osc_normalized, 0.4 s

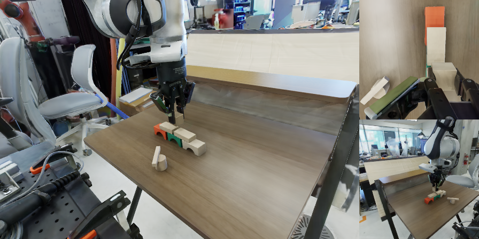R 607 11 82, 0 2 -100, 100 -1 0, 29. Camera 283 -398 334, 57 69 -45, 74 -67 -10

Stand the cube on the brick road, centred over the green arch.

[-0.009, -0.003, -0.063, 0.000, -0.003, 0.005, 1.00]
